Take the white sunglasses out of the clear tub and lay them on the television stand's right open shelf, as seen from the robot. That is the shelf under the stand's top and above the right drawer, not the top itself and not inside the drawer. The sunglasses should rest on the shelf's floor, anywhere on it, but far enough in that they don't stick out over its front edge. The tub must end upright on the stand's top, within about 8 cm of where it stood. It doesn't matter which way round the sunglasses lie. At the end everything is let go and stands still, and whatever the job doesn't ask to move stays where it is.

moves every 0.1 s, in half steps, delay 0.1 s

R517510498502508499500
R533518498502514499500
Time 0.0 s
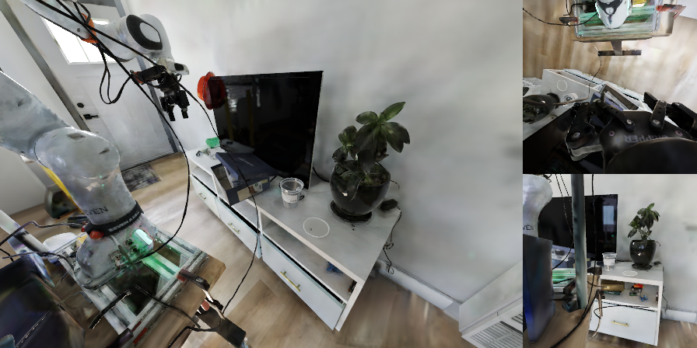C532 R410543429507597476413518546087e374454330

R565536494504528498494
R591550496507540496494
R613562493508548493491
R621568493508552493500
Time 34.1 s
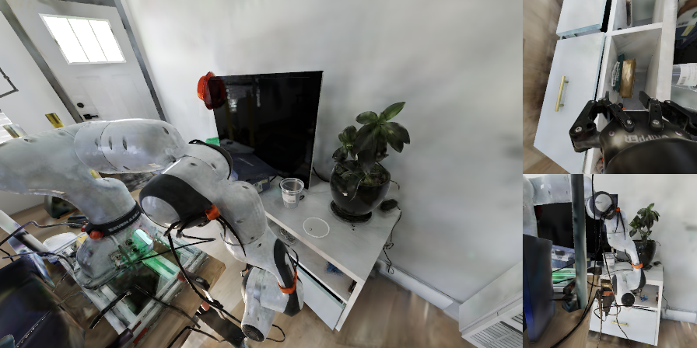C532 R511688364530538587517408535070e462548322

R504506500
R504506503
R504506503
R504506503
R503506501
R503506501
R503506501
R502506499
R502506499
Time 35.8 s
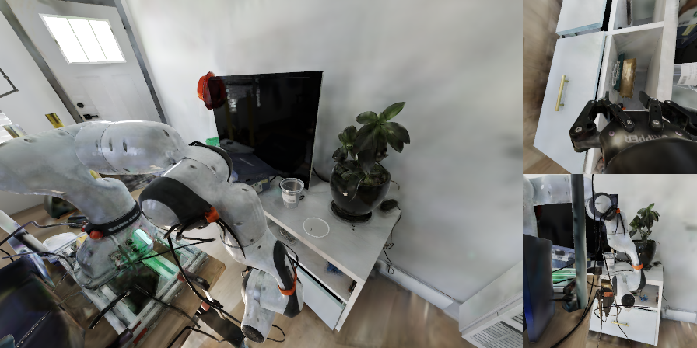C532 R511689364531538587516407534070e462549322

hold
hold
hold
hold
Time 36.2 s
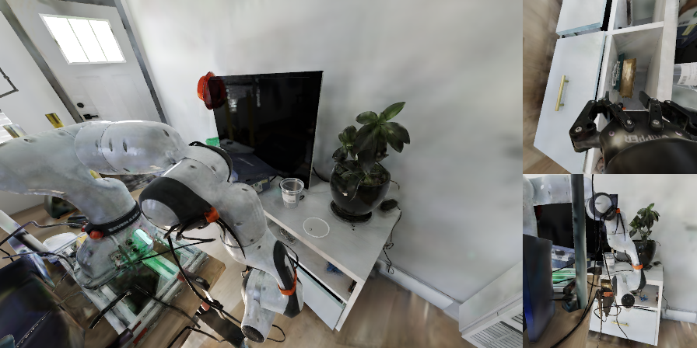C532 R511689364531538587516407534070e462549321

hold
hold
hold
hold
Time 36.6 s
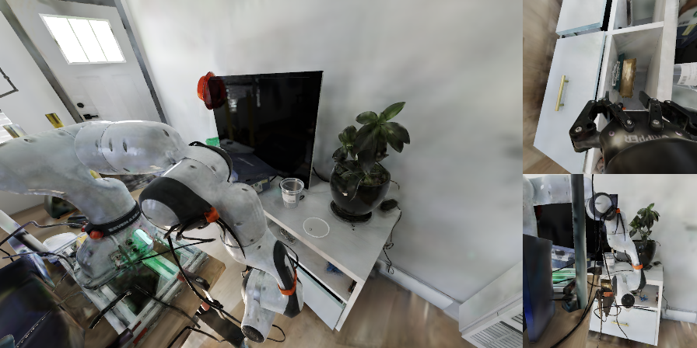C532 R511689364531538587516407534070e462549321

done
